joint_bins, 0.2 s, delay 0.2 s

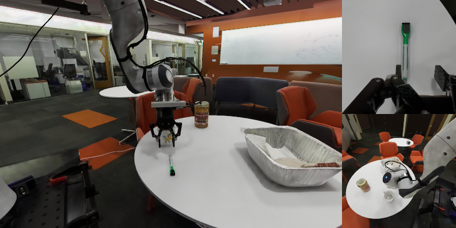R joints 13 44 7 -106 -29 125 -24, 519 123 73, -22 -40 -89, -90 43 2, 55. Camera 214 -420 422, 49 81 -32, 85 -53 -3

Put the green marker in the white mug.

128 130 128 130 128 128 128 157
